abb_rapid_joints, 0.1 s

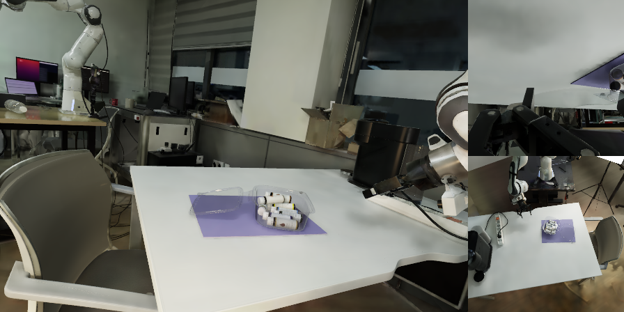R joints -48 31 20 -127 104 150 -154, 556 -193 106, 70 30 -65, -38 92 1, 87. Camera -5 384 302, 94 -29 -20, -26 -96 13
MoveAbsJ [-47.9,30.9,20.0,-127.4,103.9,149.6,-153.6], vmax, fine, tool0;
g_MoveTo 86.7;

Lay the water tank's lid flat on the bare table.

MoveAbsJ [-46.2,32.8,18.5,-128.0,104.6,147.3,-157.9], vmax, fine, tool0;
g_MoveTo 46.5;
